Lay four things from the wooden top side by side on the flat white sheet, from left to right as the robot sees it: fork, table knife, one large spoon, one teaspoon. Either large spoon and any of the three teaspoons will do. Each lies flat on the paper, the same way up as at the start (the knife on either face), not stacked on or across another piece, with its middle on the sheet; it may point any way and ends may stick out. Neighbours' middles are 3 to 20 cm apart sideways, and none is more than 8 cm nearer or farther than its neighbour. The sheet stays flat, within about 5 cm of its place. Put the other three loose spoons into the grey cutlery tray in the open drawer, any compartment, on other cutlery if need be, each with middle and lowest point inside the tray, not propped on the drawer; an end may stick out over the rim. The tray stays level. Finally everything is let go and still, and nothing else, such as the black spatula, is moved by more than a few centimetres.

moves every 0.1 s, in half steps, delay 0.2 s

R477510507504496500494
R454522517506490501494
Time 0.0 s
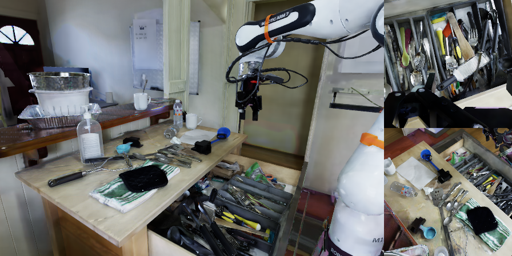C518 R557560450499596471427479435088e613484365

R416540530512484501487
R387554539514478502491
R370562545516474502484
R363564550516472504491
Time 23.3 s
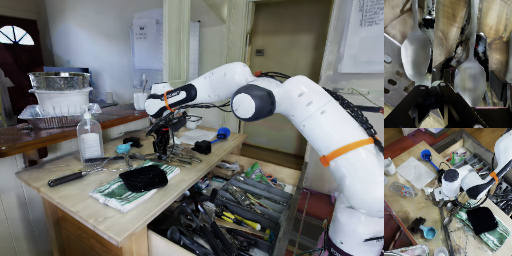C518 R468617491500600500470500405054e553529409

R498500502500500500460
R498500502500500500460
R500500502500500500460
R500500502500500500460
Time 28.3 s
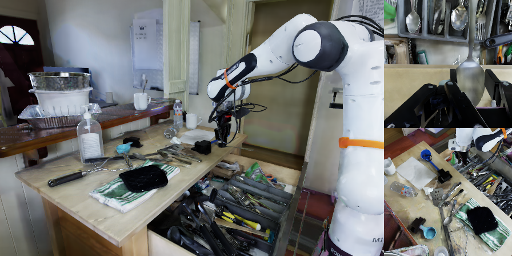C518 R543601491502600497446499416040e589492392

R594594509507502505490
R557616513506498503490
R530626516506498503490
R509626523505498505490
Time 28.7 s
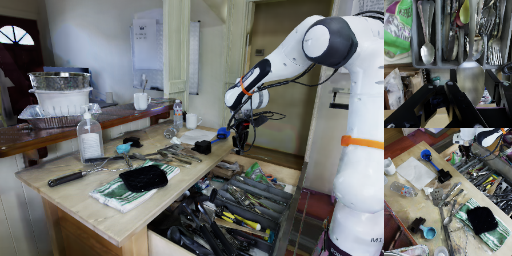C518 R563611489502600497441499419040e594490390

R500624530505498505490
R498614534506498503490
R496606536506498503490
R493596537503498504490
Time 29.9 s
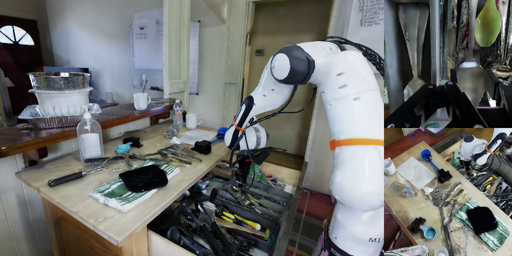C518 R567652486502600498441499419040e583503408

R491516541505498505490
R491510541505498505490
R491506541505498505490
R489506539503498504490
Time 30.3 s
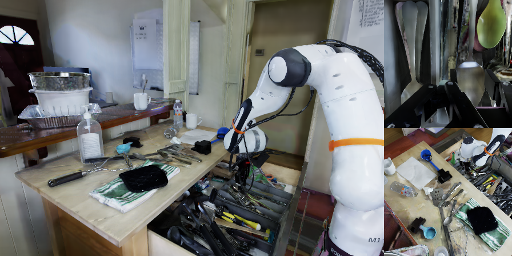C518 R567654486502600498441499419040e582505410

R489506539503498504490
R492508533
R495508524
R499506512
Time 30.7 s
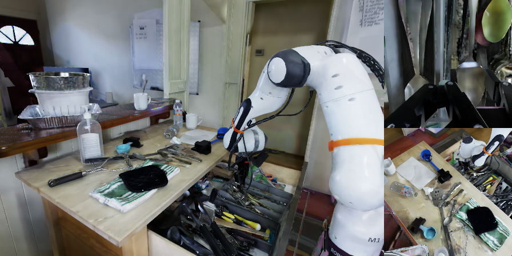C518 R566654490500600499442499419040e582506411

R498504504
hold
R498496496
R500496496
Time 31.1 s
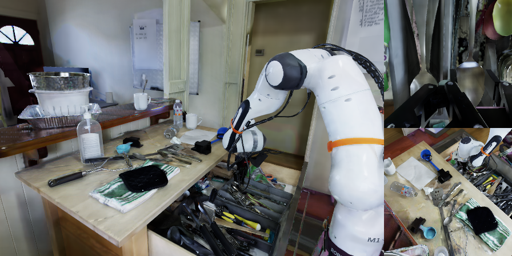C518 R566656492500600499442499419040e582507413

R500494496
R500496496
R500496496
R500496496
R500496496
R500496496
R500496496
R500496496
R502496496
R503496494
R503498494
R502498496
R500500498500502500514
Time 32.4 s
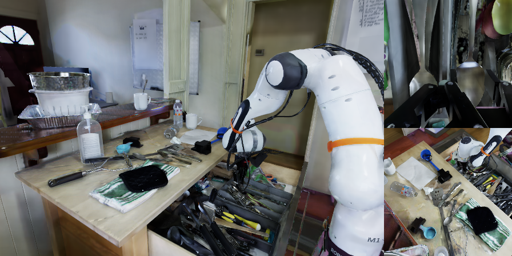C518 R566655492500600499442499419040e582507412

R500500500500502500510
R500500500500502500510
hold
hold
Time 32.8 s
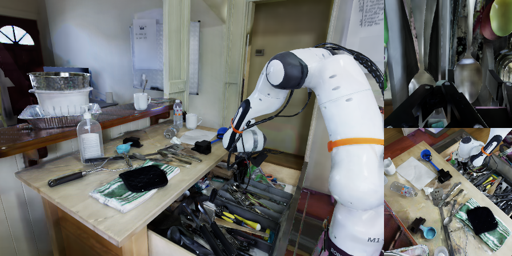C518 R566655491500600499442499419048e582507412

hold
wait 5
R500476502
R500452502
R498418500
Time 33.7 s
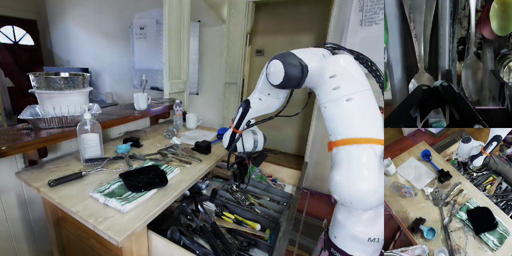C518 R566655491499600499441499419050e582506412

R497390496
R491366489
R488350486
R486344484
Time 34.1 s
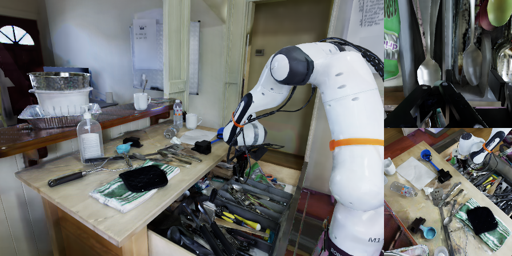C518 R565645494499600501440500420050e584502407

R484342486
R475346491497498496500
R468352498497498496500
R441372505497494494500
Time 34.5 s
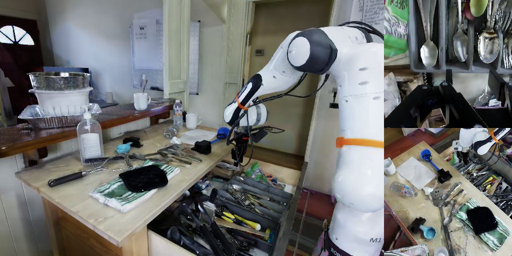C518 R560620493497600501441499419050e591493395

R418390510497490494500
R393428517497484492491
R374458523497482492491
R364484528497480490488
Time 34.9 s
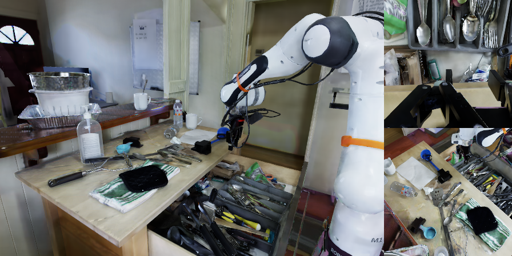C518 R551603492496600501443498418049e593490390

R359502533497480490495
R356512539497482490491
R354514541497482492495
R354514543497482492492
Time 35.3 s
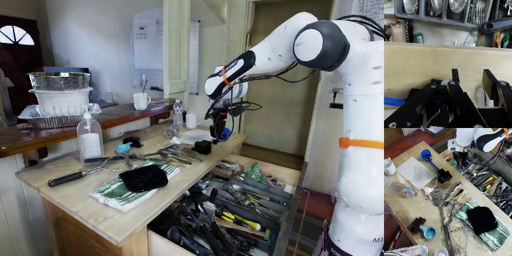C518 R530597493496600501452499413035e587493392

R354512541497482494495
R364524538495484493493
R377534536495486493500
R401548532495492493500
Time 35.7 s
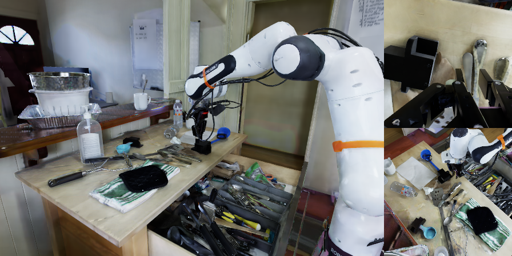C518 R509598496497600502460501408026e576500399

R422556531497496496500
R447552526497498496500
R461544520
R476528515
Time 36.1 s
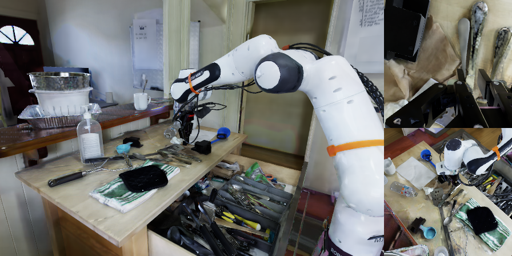C518 R495603499499600502465501406023e568509404

R485516510
R489510507
R494508503
R494508503494502497500
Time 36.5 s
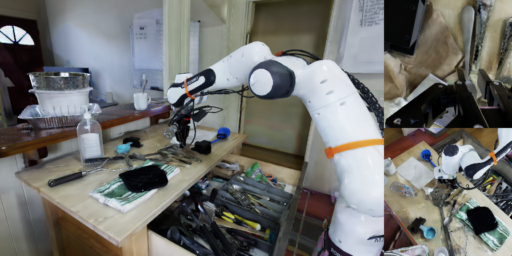C518 R492606500499600502465501406023e565513407

R496510502494502497500
R495510505
R495508505
R497504506
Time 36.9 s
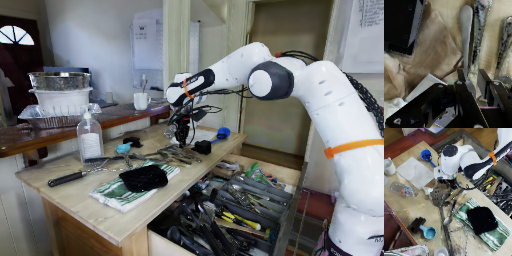C518 R492606500500600500465500406023e564514407

R500500504
R502496502
R502496500
R500496498
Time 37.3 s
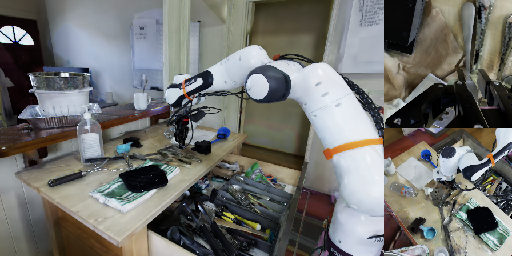C518 R491608501500600500464500407023e563516409

R500498496
R501500494
R502500496
R502500496
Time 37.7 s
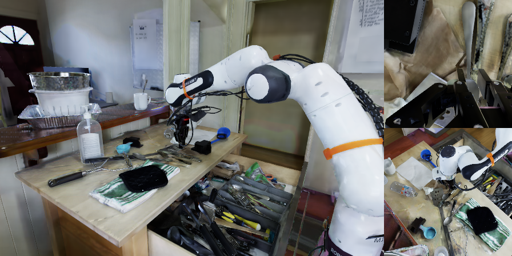C518 R491607501500600500464500407023e564516409

R504500497
R504500497
R504500497
R504500497
R504500497
R502498498
R502498498
R502496498
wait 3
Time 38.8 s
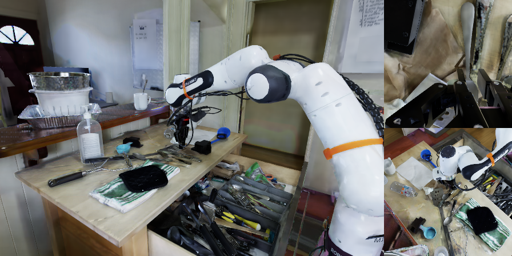C518 R491607501500600499464499407023e564516409

hold
hold
hold
hold
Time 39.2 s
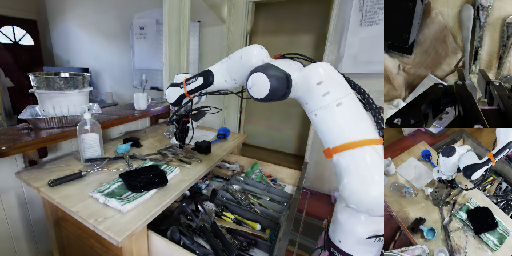C518 R491607500500600499464499407023e564515408

R498516500502496500500
R496528500502492500500
R496530500502490500500
R494532501502492500500
R493530505502492500500
R493530507502494500500
R493530509502494500500
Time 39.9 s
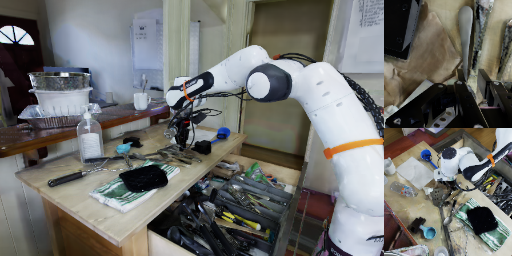C518 R492611499500600499465499406023e564515408

R491532511502494500500
R491532511504494500500
R490530513504494502500
R490524513504494502500
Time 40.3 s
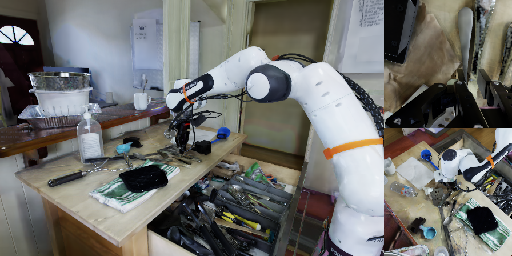C518 R492614499501600498466499406023e564515409

R491516511
R491512511
R491510511
R493510509
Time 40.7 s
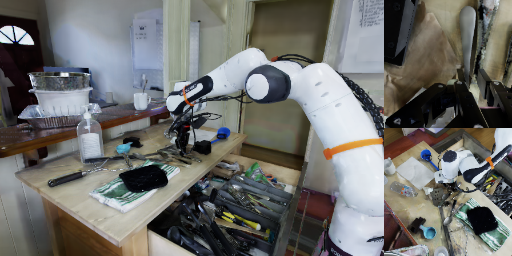C518 R492615499500600499466499406023e563516409

R493508507
R495504505
R495502505
R497502506
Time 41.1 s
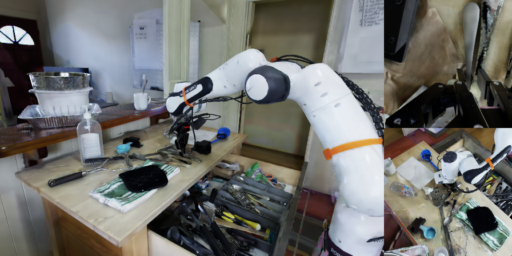C518 R491616500500600500468500405023e563516409

R497502506500502500477
R498502504500502500477
R500504504498502498480
R502504502498502498490
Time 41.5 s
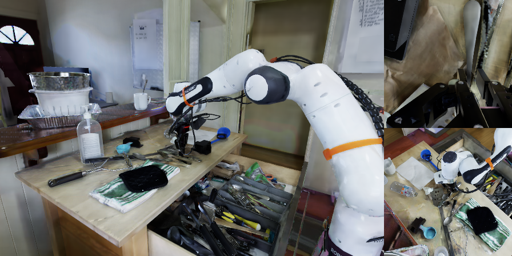C518 R491616500499600500468500405010e563517409

R504504500498502498494
R506504497498502498494
R506504497498502498494
R507502495
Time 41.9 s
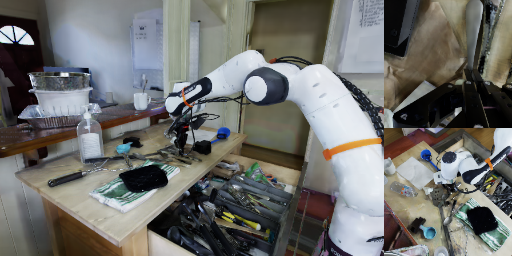C518 R490616501499600501468500405007e562517409

R507502495
R507502495
R507502495
R507492495
R507482495
R506456497
R504430497
R500398498
R502376498
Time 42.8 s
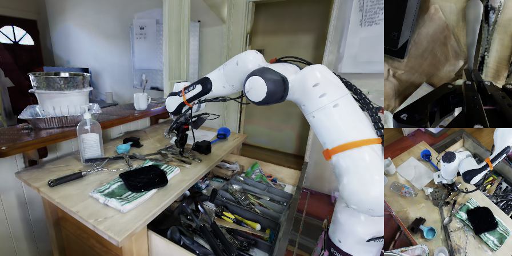C518 R491615500500600499468500405007e563517409

R505394495
R507424493
R509454493
R509474493
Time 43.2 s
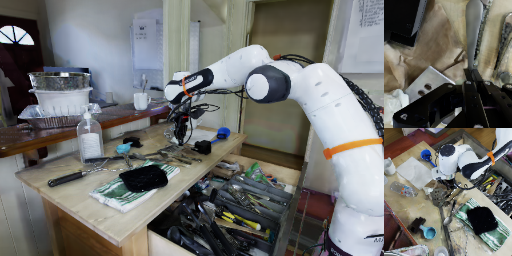C518 R490603501499600499469499405007e564516409

R509480493
R507478493
R505480493
R505486493
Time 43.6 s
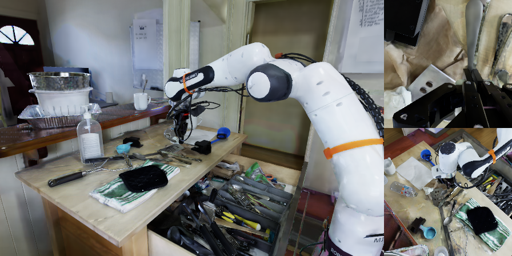C518 R490601501500600499468499405007e564515409

R503494494
R503502494
R503506494
R502506496
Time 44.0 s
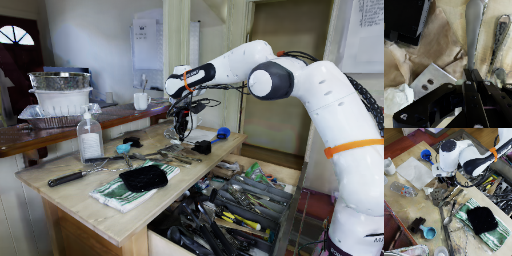C518 R491598501500600500468500405007e565514408

hold
hold
R498498504
R497498506
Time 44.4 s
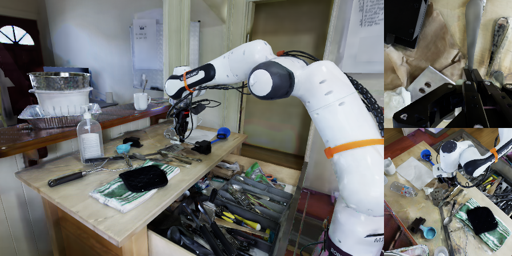C518 R491599500501600499468499405007e565513407

R498500504
R498502504
R496502503
R496502503
R496502503
hold
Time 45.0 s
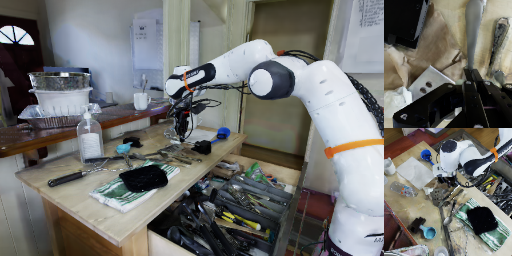C518 R491599500501600500468500405007e565513407

hold
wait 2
R527502493500502500494
R554502486500504500494
R598500473498508500494
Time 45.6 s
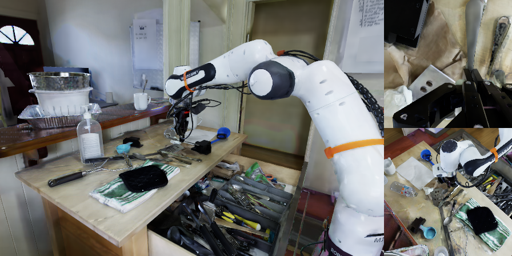C518 R491599500500600500468500405007e565512407

R630494459498510500494
R651490448498510502494
R662488439498510502494
R665488433498510504494
